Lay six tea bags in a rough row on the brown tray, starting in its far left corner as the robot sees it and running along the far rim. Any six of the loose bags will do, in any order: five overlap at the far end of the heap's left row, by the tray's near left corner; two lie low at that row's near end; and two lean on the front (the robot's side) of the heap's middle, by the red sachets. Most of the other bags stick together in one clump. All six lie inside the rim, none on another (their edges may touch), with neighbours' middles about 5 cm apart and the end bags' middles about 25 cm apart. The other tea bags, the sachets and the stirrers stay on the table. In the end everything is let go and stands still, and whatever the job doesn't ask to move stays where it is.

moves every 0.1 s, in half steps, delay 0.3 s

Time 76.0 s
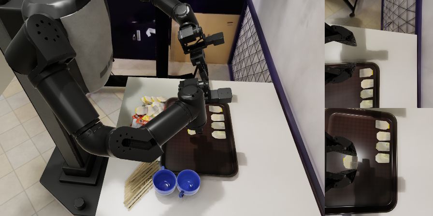C547 R541696404521597508497509400037e472624340 L554687472542591497493500400047e479609539

R561518479493504499500
R538514487
R530516493497500499500
R528522497497500499500
R527520495
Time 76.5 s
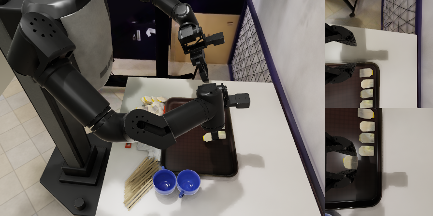C547 R555700399522598502494503400037e481619348 L554687472542591497493500400047e479609539

R523516497497502499500
R513510495
R509510500
R509512500
R509512500
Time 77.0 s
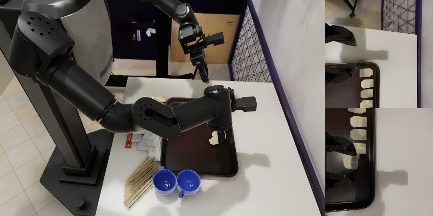C547 R562704398523597500493501400037e485616354 L554687472542591497493500400047e479609539

R507510501
R506510499498500501500
R506510499
R507510501
R504506500
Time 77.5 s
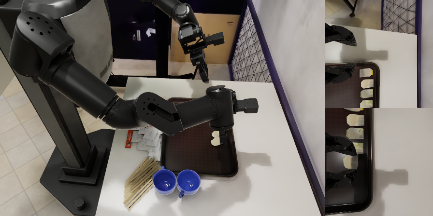C547 R564706398523597499493501400037e487615357 L554687472542591497493500400047e479609539

hold
hold
hold
R497502499498500501514
R498500501498500501511
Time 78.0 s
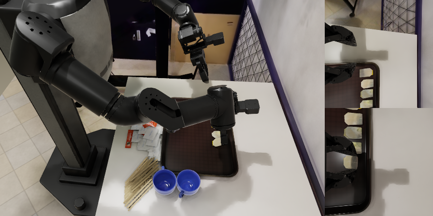C547 R566707398523597499493501400037e488614359 L554687472542591497493500400047e479609539

R498500501500500500508
hold
hold
hold
hold
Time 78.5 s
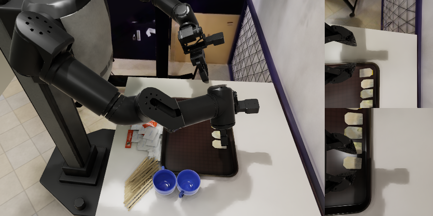C547 R565707398522597498493500400047e488614360 L554687472542591497493500400047e479609539

R491478500
R480456501
R465450512504498500500
R450456522
R439470526507500501500
R435478532510500502500
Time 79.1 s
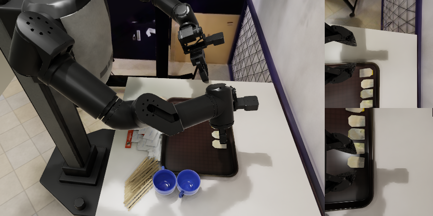C547 R562702398522598498492500400047e486616355 L554687472542591497493500400047e479609539

R432488529508500503506
R433490531508498503506
R431494532508498503505
R432496529508500503500
R429498533510500502500e467512468
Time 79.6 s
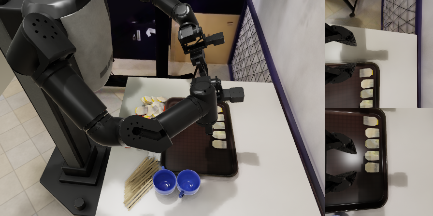C547 R548695405521598504492506400049e477622345 L554687472542591497493500400047e479609539

R430498530510500502500e470508468
R429500528508498503500
R428500531508498503500
R428500531508498503500
R430500530508500503500e474506480
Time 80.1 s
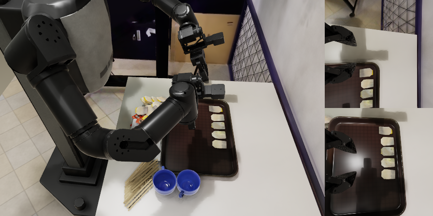C547 R531694412520597511491513401052e468627338 L554687472542591497493500400047e479609539

R430500530508500503500e475502479
R428502531508498503500
R429502533508498503500
R428502531509498504500
R427502529508498503500
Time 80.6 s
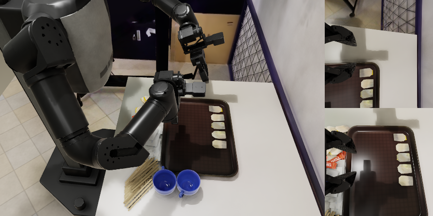C547 R514694419518597518490520403052e461630334 L554687472542591497493500400047e479609539

R429502528508500503500e473506487
R426502532509500504500e476504488
R429502528508498503500
R453504518
R458504515
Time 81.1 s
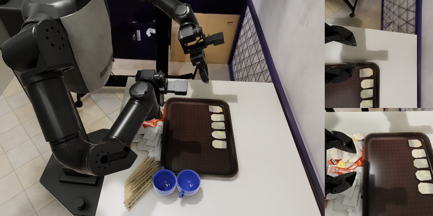C547 R498694427516595526490527404052e453633332 L554687472542591497493500400047e479609539

R461502516503500501500
R452502521505498502500
R472500515e499496494
R478502509503500501500e503494494
R481500508
